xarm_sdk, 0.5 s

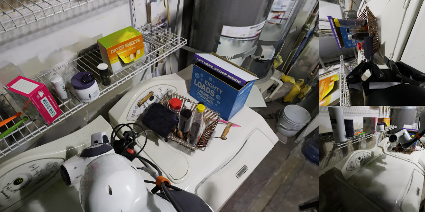R 561 -262 139, 14 -86 -49, -1 49 -87, 45. Camera 138 -9 908, 48 -45 -75, -68 -73 0
arm.set_servo_cartesian([561.2, -262.4, 139.4, -119.3, 3.2, -172.8])
arm.set_gripper_position(440)

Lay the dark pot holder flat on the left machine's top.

arm.set_servo_cartesian([553.3, -300.5, 118.2, -109.5, 1.9, -172.1])
arm.set_gripper_position(434)
